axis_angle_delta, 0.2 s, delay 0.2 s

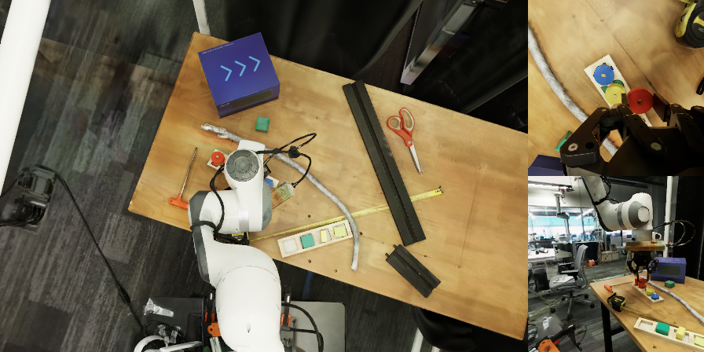R 526 39 93, 3 -1 -100, -58 81 -2, 36. Camera 332 -14 1374, 17 1 -99, 6 -100 0

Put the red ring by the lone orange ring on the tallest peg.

position: 4.0 4.7 -0.2; rotation: 0.01 0.10 0.99 15.7; gripper: 2.0
